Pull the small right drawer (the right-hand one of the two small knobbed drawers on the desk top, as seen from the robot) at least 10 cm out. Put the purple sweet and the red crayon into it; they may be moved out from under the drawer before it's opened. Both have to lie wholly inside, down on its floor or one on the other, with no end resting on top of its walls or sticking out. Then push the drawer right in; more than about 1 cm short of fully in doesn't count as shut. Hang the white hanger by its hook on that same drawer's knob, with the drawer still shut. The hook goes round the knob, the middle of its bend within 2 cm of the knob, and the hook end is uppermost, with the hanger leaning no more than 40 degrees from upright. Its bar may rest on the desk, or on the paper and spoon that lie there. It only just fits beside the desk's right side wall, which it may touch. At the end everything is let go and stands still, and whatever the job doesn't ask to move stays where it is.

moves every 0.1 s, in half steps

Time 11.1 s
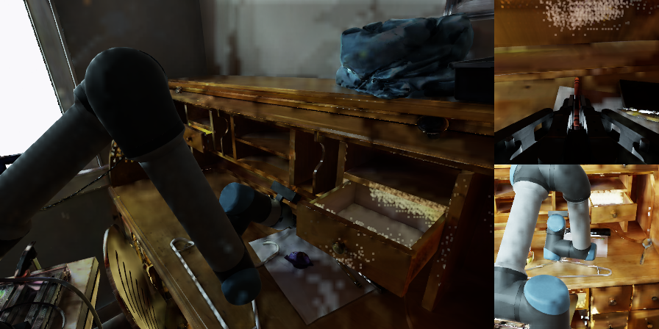C523 R539625412567562541553500415007

R500500500500500500493
R500500500500500500493
hold
hold
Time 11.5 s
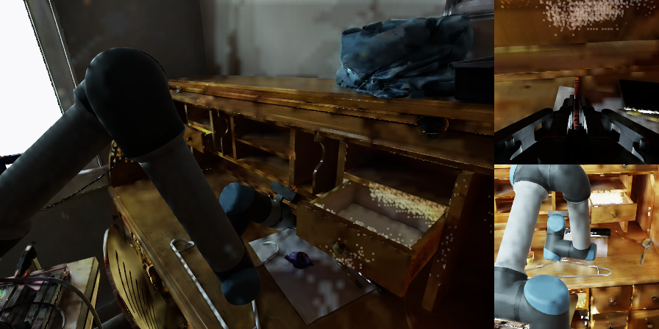C523 R539625412567562541553500415007

hold
R492490491
R482480483
R462454463
R449436449
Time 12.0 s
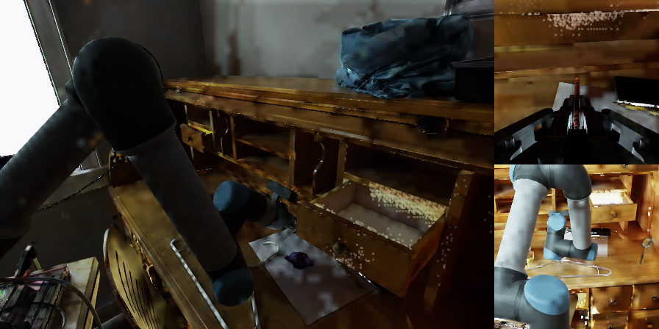C523 R535621408567562541553500415007

R434414433
R431408428
R433398430500502500493
R438394433500504500493
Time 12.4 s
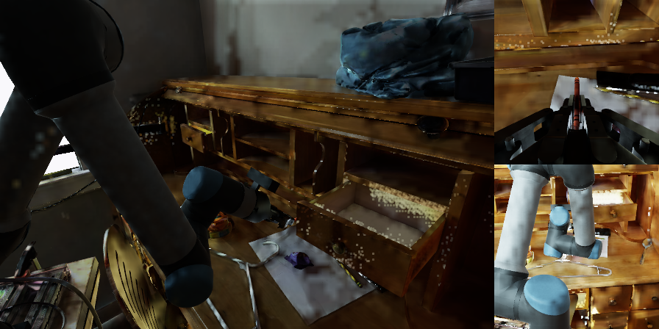C523 R523605396567563541552500415007

R461380448497512505493
R480370461496520509493
R506358476494526513493
R511356484495528515493
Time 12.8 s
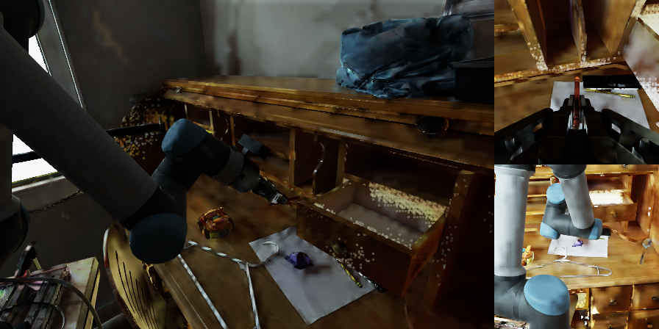C523 R519583389566568531541501409007

R526364475494528513493
R534372465494528513493
R551402439496522509493
R561420425495516507493
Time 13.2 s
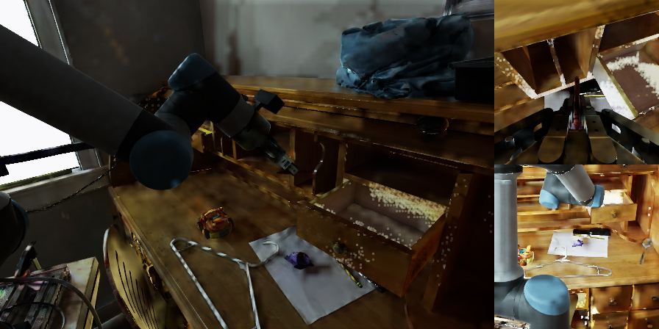C523 R526563381564575518527500404007

R574458400498510502493
R579476393
R583496384
R584502386
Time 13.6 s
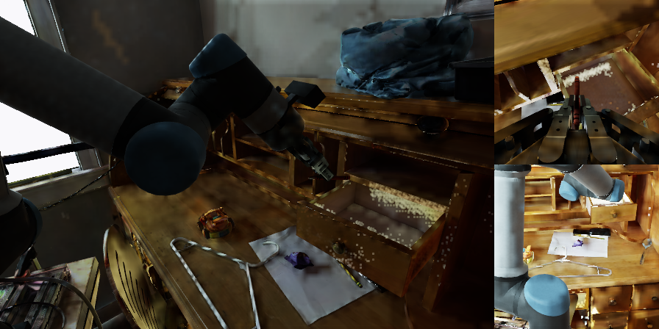C523 R540559362564575516523500403007

R581510394
R579514403
R574532432
R573546457
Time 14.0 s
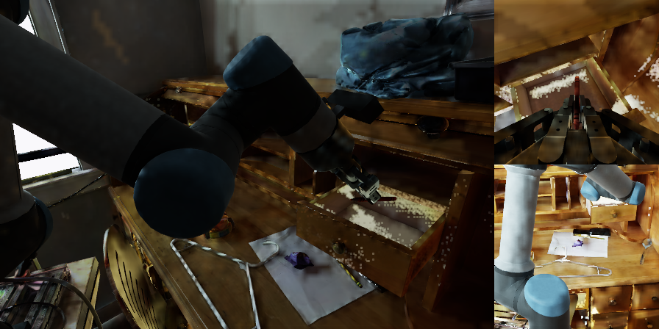C523 R553563347564575516523500403007

R569566490
R566574505
R551568512
R541556512
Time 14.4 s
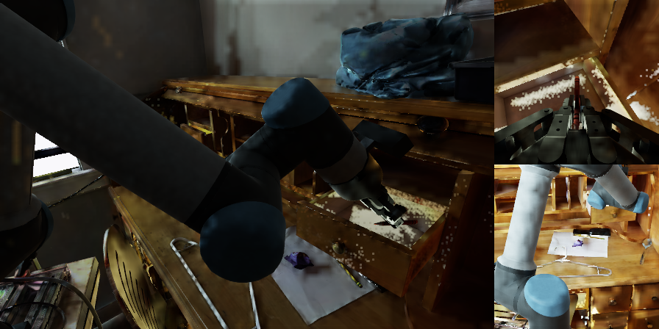C523 R564575347564575516523500403007

R526540507
R520534506
R509518502
R507506503
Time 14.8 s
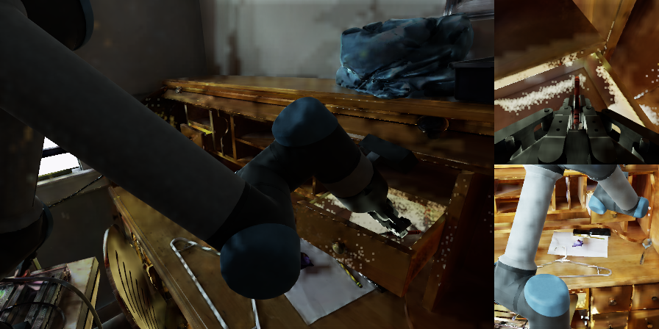C523 R566581348564575516523500403007

hold
hold
hold
R502500502498500500514
R502500500498500500514
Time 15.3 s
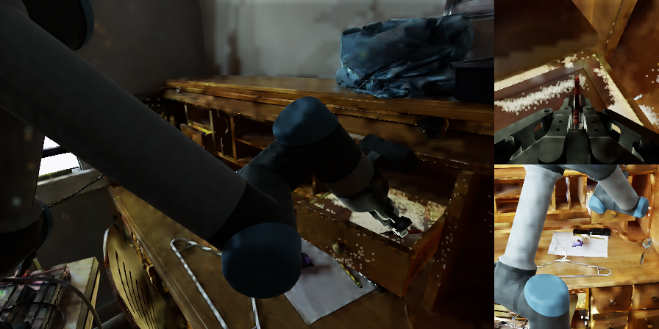C523 R567581348564575515523500403012

R500500500500500502514
R500500500500500500505
hold
hold
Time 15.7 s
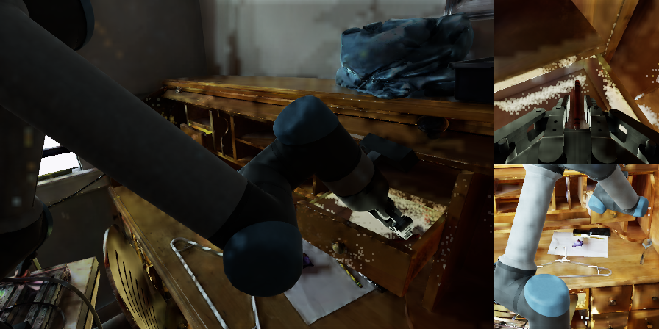C523 R567580348564575515523500403021

hold
hold
R491486498
R483472497
R460438496
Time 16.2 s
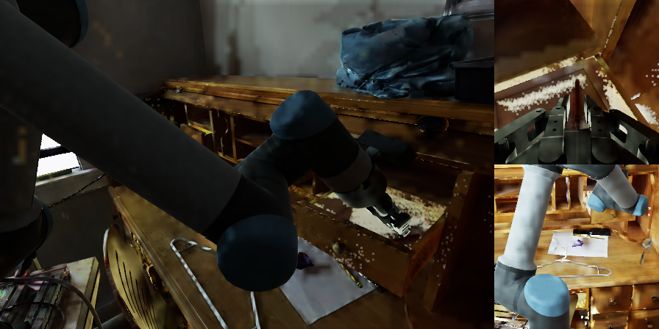C523 R565578348564576515523500403021

R446416494
R425410502
R417422514500500502500
R397452538501500504540
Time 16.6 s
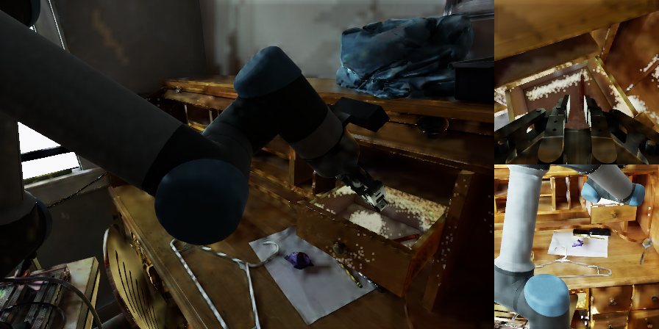C523 R552564349563576515523500403022

R386472555499500504540
R375492569499500504540
R373492572499500504533
R372494574499500506520
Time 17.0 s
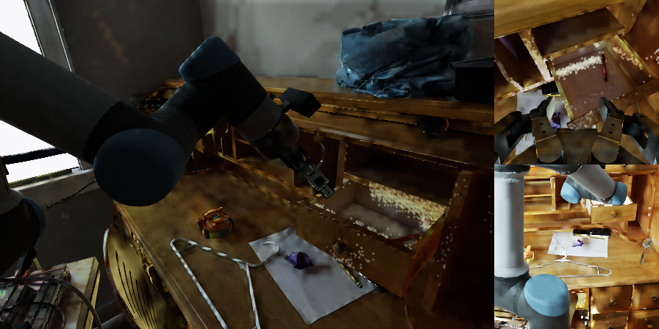C523 R530562361561578515523500403065

R372494574499498506507
R383510570
R395524565499500504500
R429554553
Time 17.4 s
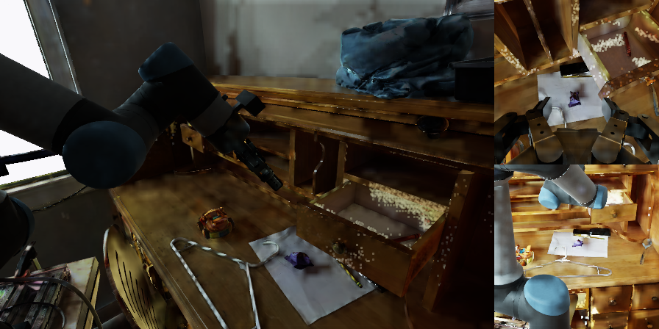C523 R510564373558580515524500403068

R453570542499500504500
R496602521
R518620511
R543638500
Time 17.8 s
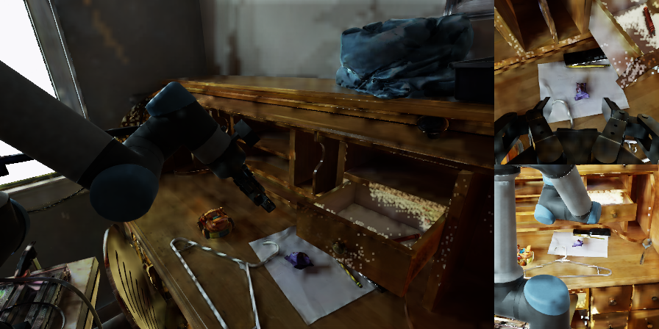C523 R510582377557581514524500403068

R549638499
R550632496
R548622495
R534590495
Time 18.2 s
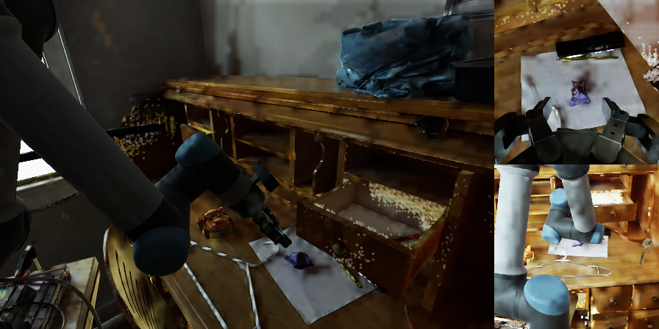C523 R518605376557581514524500403068

R524562497
R512526500
R506510499
hold
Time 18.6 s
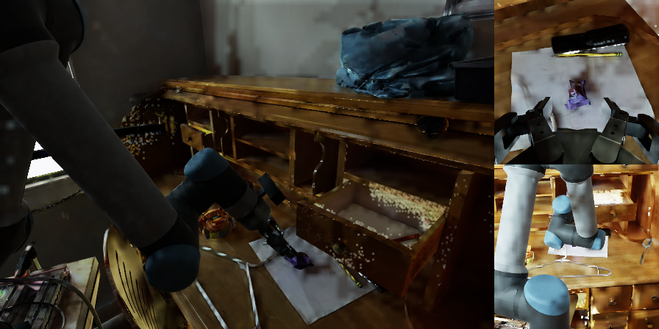C523 R520611376557581514524500403068

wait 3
R511510502
R517522503
R530542506
R534552508
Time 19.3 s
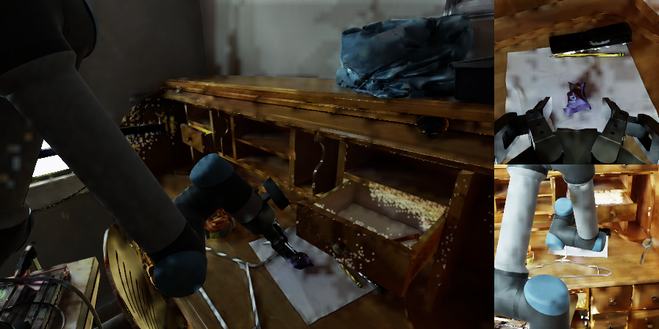C523 R524615377557581514524500403068

R534552510
R528546509
R522536508
R520532506
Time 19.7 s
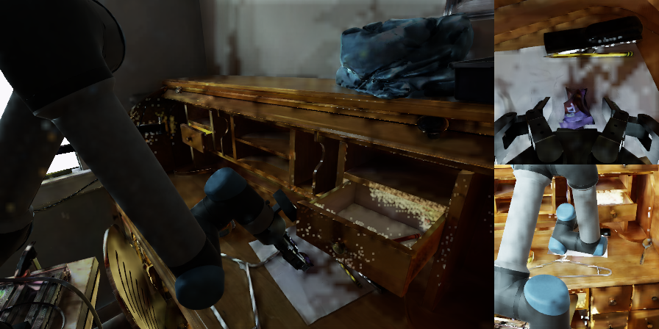C523 R529623378557581514524500403068

R511518504
R505510503
R500502502500500500460
R500502502500500500460
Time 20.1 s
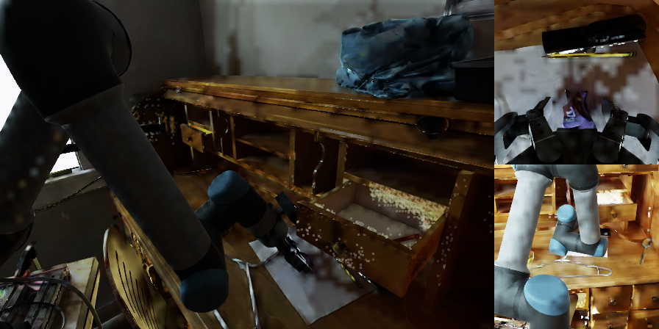C523 R530624378557581514524500403059

R500502502500500500460
R500502500500500500460
R500502500500500500464
R500502500500500500467
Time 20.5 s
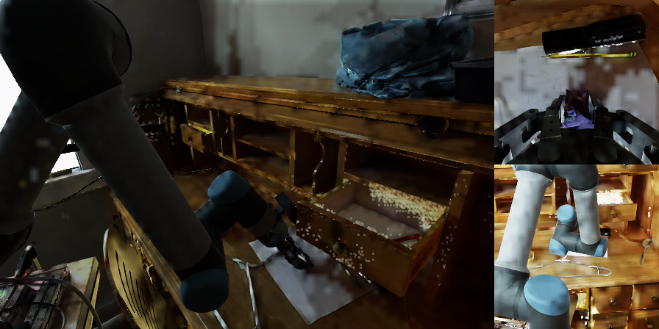C523 R530625378557581514524500403033

R500502500500500500467
R492488502500500500467
R484474501
R466438505
R454412505
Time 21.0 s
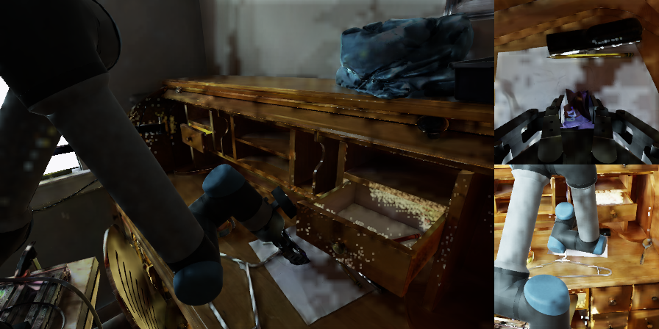C523 R526619379557581514524500403033

R448380506500494500490
R450368504500490498490
R468356502500476498490
R482354500501468496490
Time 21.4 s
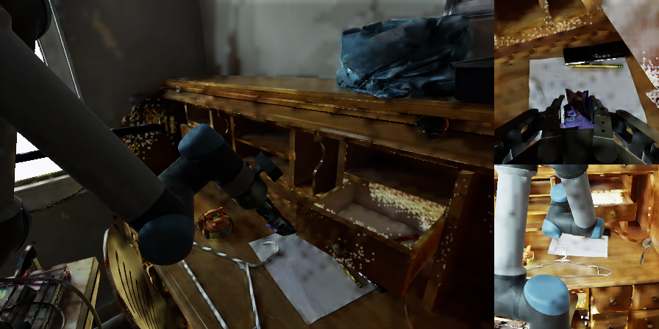C523 R519596380556581519533500406033

R499352494502460498490
R502352491503460495490
R514354477501462496490
R522358465501466496490
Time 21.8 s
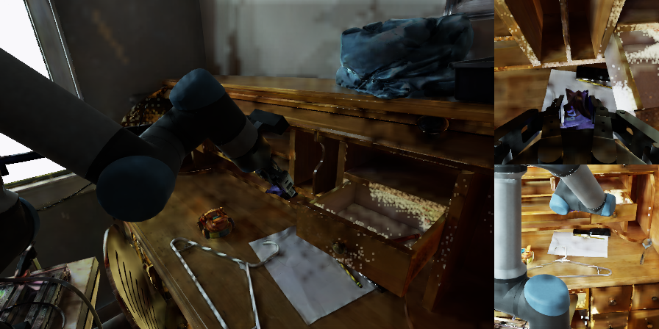C523 R519570377550580533555501416033

R539372441502476498490
R551386425502484498490
R558418419500494498490
R558440423
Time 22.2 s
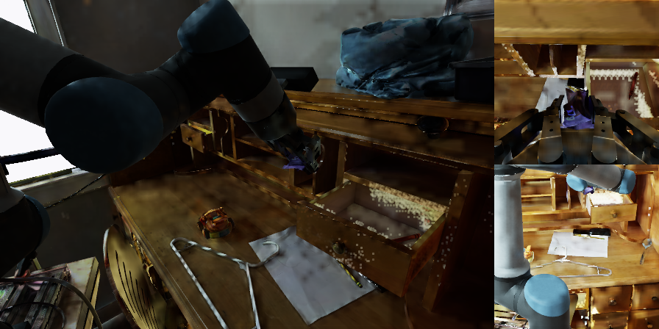C523 R528552365548579538562500422033

R561484445
R563512459
R566552481
R567566489
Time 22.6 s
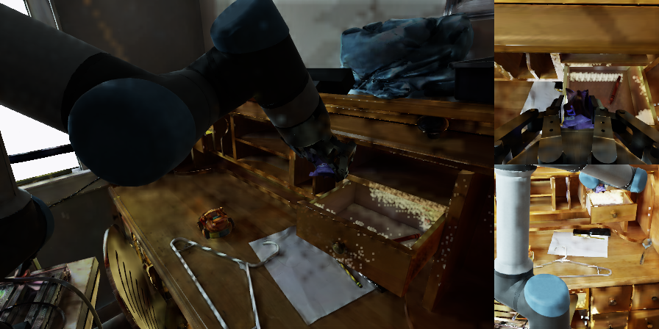C523 R540556358548579538562500422033

R569580497
R569580499
R567580499
R567580499
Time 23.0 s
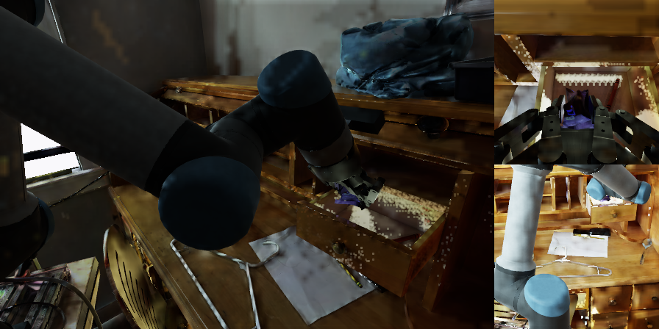C523 R552571358548579538562500422033

R555568499
R543556502
R525540505
R518534507
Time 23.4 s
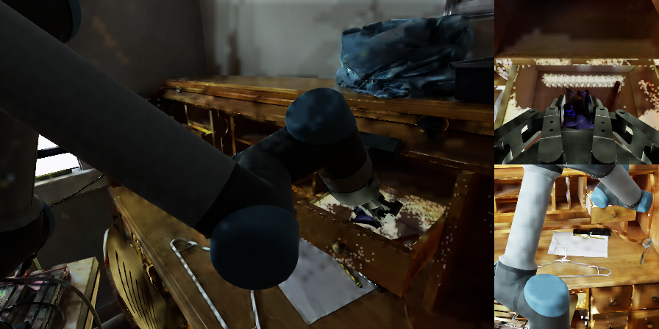C523 R559581358548579538562500422033

R507518505
R502506502
hold
hold
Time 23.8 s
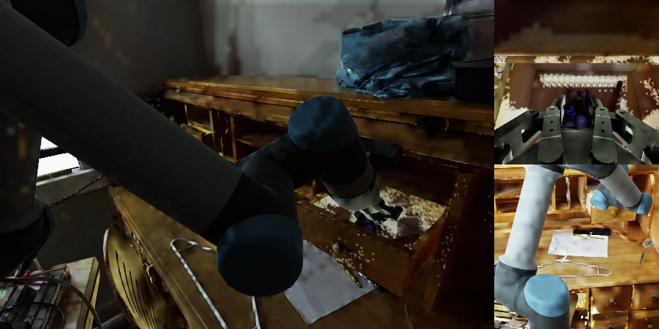C523 R559583359548579538562500422033

R500498500500500500521
R500498500500500500521
R500498500500500500521
R500498500500500500515
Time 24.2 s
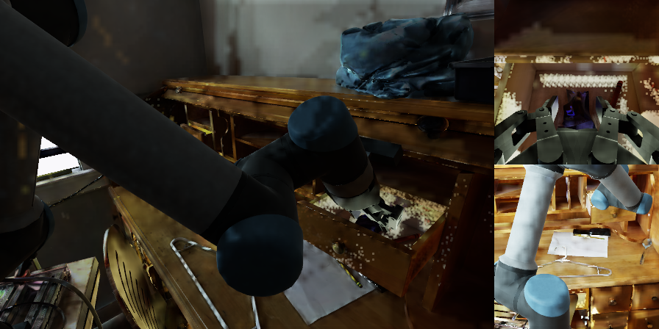C523 R559583359548579538562500422053

hold
hold
hold
R493486497
R487472496
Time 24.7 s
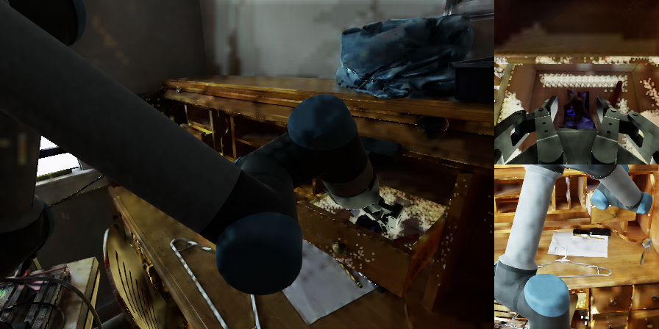C523 R559581359548579538562500422053

R471438487
R458416482
R442404473502502498500
R433410468503502495500
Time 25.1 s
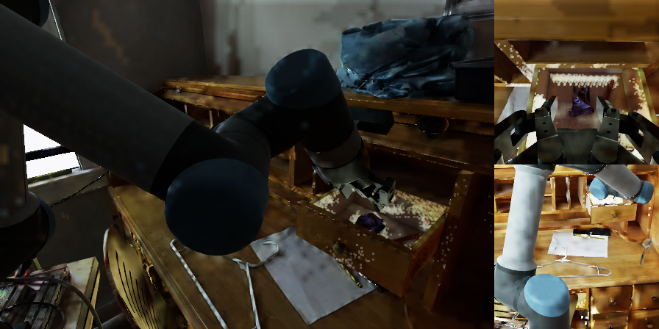C523 R551567355549579538562500421053

R417436453508504490460
R407460441511506486460
R397488431515510481460
R394498429514510479463
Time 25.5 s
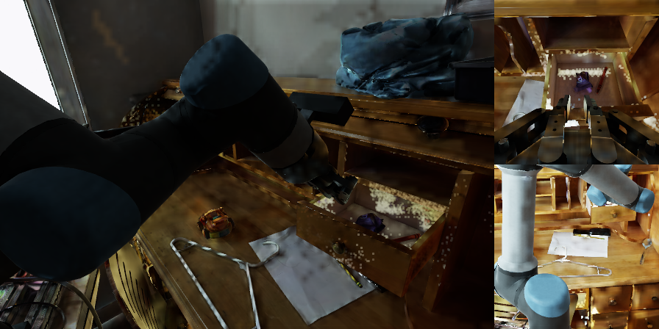C523 R534560345557571541558500419017

R413522442511508484479
R432538456508506488488
R463570477505504495500
R477588486
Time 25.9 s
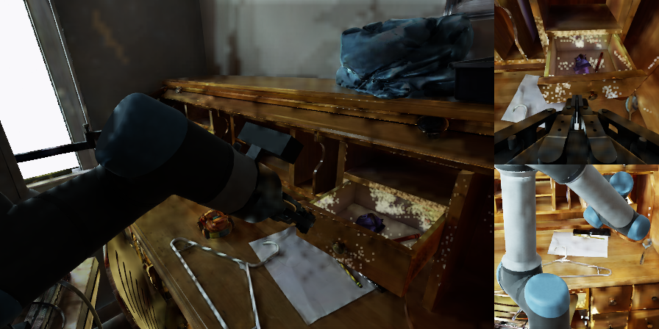C523 R523568338564565542555500417001

R498582502
R508564511
R522532520
R527518523
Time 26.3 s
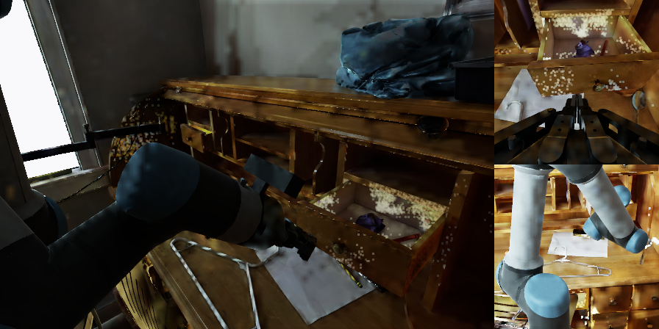C523 R525577340564564542555500417001

R520504517
R507504507
hold
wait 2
R509502506
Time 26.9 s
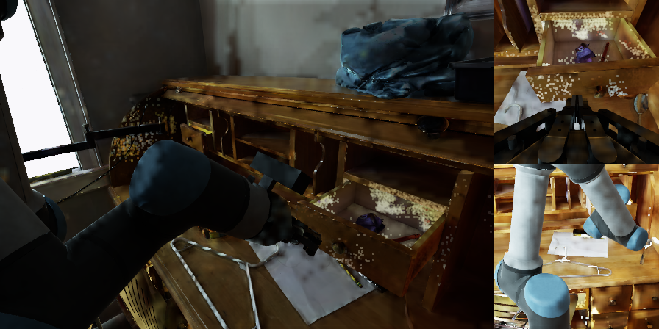C523 R527578341564565542555500417001

R519502515
R529502523
R534502526
R543502534
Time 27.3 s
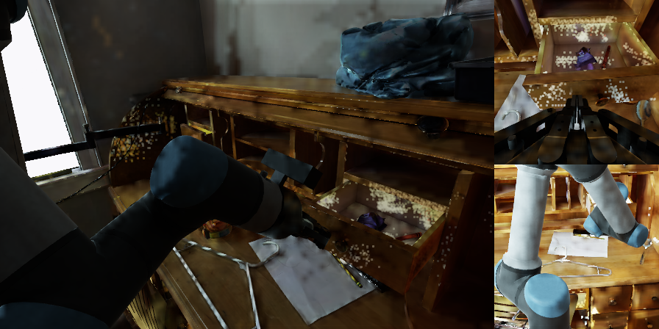C523 R532578345564565542555500417001

R551502541
R560502547
R563502551
R565502552
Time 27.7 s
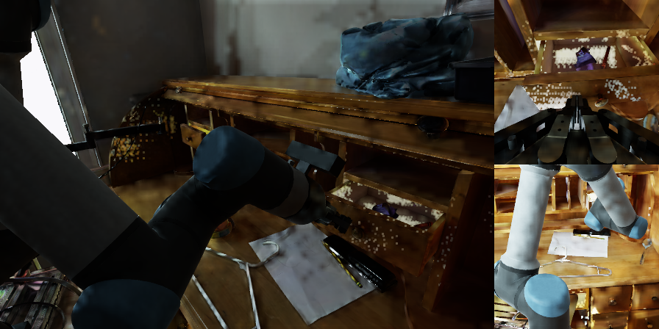C523 R543578353564565542555500417001

R565502552
R553504543
R539504533
R525504522
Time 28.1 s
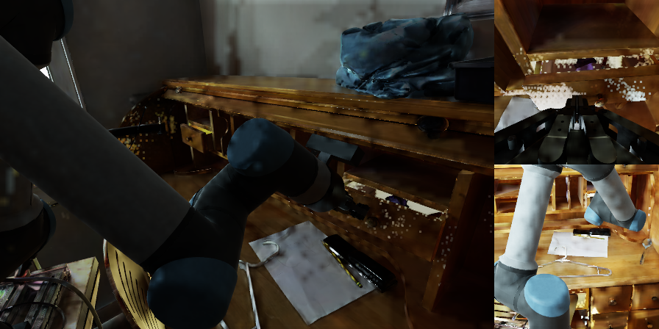C523 R551578360564564542555500417001

R520504519
R517504515
R517504515
R510504510
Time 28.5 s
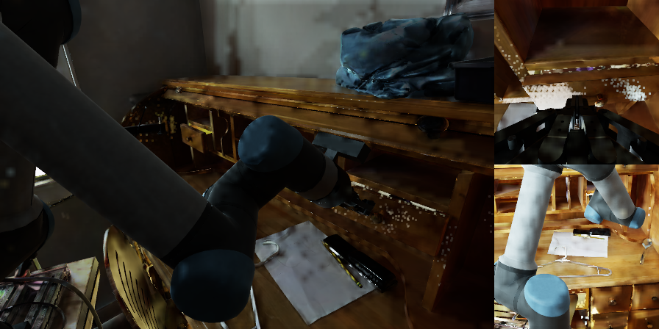C523 R555578363564564542555500417001

R505504505
hold
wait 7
R487506498
R475512497
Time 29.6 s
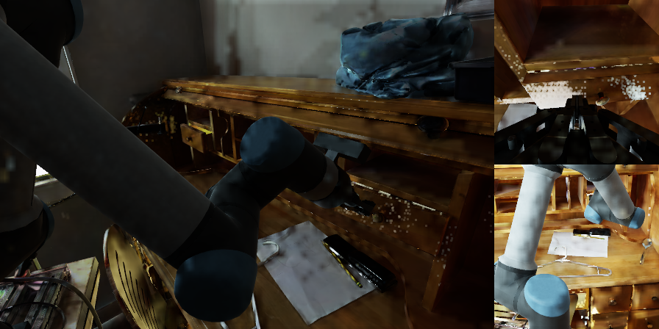C523 R554579363563565542555501417001

R446528496496500503499
R428538498493500507499
R405552515482500524527
R398560530474498536527
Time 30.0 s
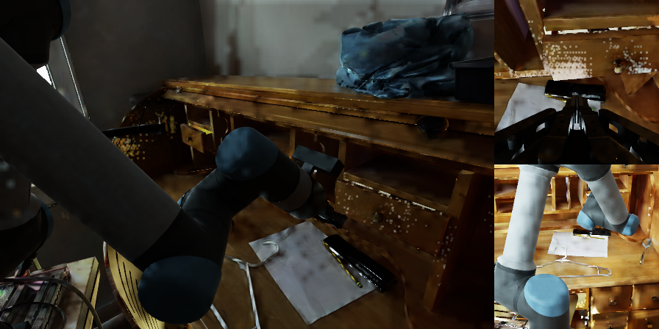C523 R541587364557573538555501416008

R393562545465498548526
R397564547463498552513
R398560551462498554500
R400560550464498554500
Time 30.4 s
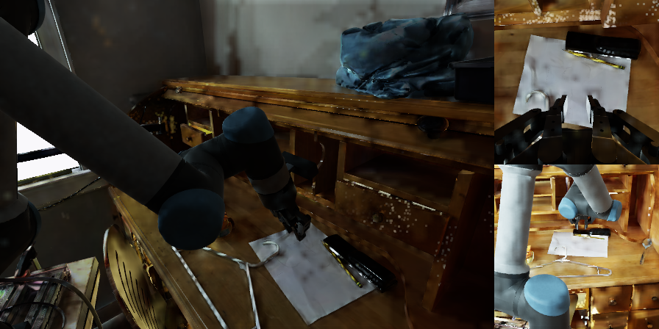C523 R522599373528594519556500417028

R407554547467498549500
R417552543470498545500
R439538530478498531500
R458526523484498522500
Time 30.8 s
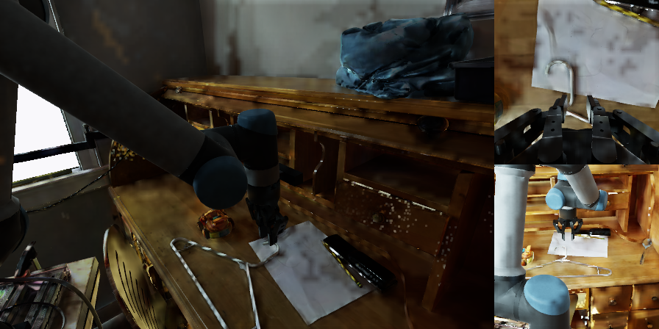C523 R508608380503600502557500418028

R482510510492500510500
R493504504
hold
hold
